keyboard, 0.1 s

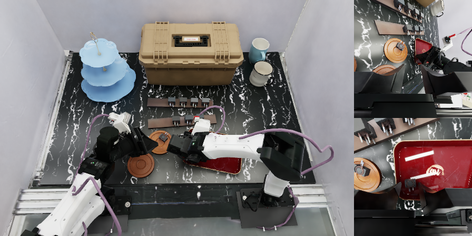R 71 912 359, 11 81 57, 98 1 -21, 52. L -100 823 355, 63 45 64, 69 -70 -18, 49. Camera 946, 0 87 49, 100 0 0

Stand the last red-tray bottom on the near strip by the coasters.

-
